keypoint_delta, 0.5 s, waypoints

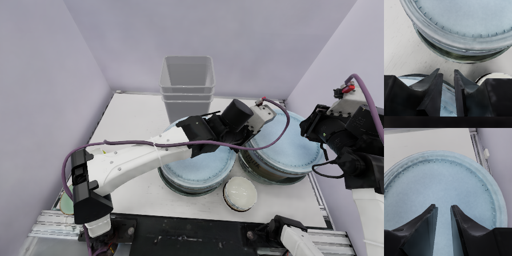R 377 390 298, 20 39 90, 98 1 -22, 15. L 181 450 273, 73 55 40, 48 0 -88, 14. Camera 711, 1 81 58, 100 -1 0

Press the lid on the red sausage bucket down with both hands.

R355494467360502459346501502 L300454458484465569468465556
